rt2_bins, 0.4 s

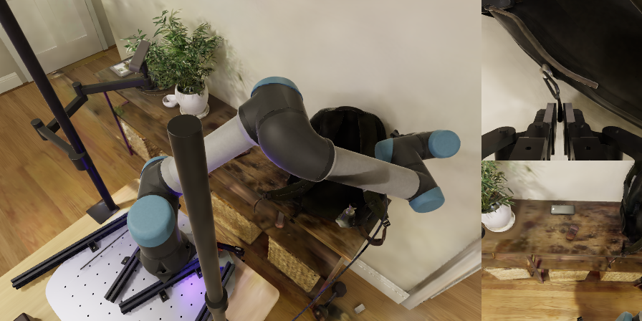R 776 -396 608, 59 35 -73, -3 91 41, 6. Camera -146 -414 1378, 50 41 -76, 63 -78 0

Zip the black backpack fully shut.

0 128 126 124 131 129 128 255
